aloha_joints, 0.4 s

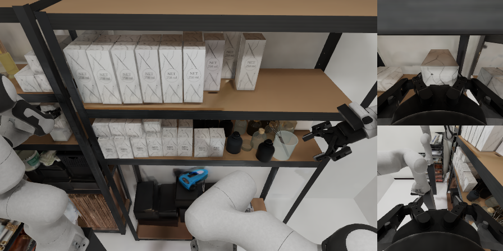R joints 41 -79 -70 -104 -21 56 -142, 180 -621 321, -1 77 -64, 100 0 -1, 85. L joints -8 1 38 -142 -139 135 110, 562 532 192, 97 2 -24, 2 -100 0, 75. Camera -326 -200 869, 75 1 -66, 1 -100 0
[-0.147, 0.024, 0.667, -2.475, -2.424, 2.349, 1.922, 0.88, 0.717, -1.376, -1.221, -1.817, -0.367, 0.980, -2.470, 1.00]

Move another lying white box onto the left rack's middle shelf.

[-0.147, 0.016, 0.668, -2.482, -2.423, 2.349, 1.926, 1.00, 0.717, -1.376, -1.221, -1.817, -0.366, 0.980, -2.470, 1.00]
